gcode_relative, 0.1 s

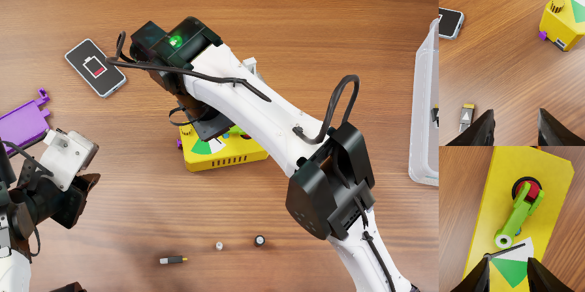R 319 24 120, 2 -22 -98, -89 -45 8, 27. L 223 234 152, 54 -35 -76, -54 -84 0, 30. Camera 19 35 906, 31 -2 -95, -1 -100 1

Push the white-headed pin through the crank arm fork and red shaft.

T1 G91 G1 X0.4 Y0.4 Z1.0 A0.0 B0.0 C0.0 S26.2
T2 G91 G1 X0.0 Y0.0 Z0.0 A0.0 B0.0 C0.0 S29.7
